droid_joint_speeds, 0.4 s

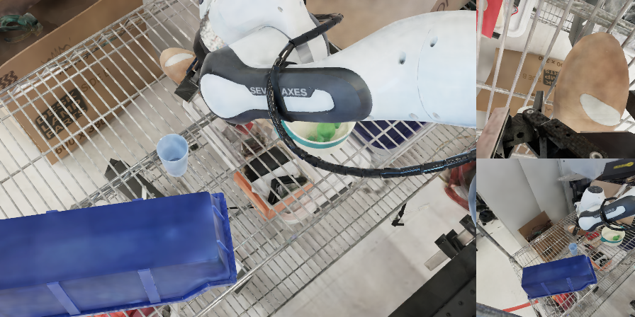R joints -9 78 17 -55 -11 151 -25, 851 46 17, 36 17 -92, -42 91 0, 85. Camera 340 332 864, 35 -26 -90, -60 -80 0

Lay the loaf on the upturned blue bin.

[0.01, 0.01, -0.01, 0.01, 0.00, -0.01, 0.00, 0.04]
